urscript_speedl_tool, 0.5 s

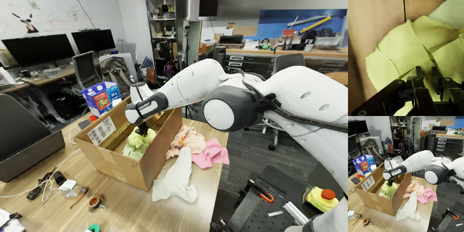R -214 588 603, -10 99 4, -43 -1 -90, 15. Camera 680, -3 60 80, 100 5 0

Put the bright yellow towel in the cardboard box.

speedl(in_tool([-0.001, 0.000, 0.006, 0.00, 0.01, -0.01]), a=5)
rq_move(144)
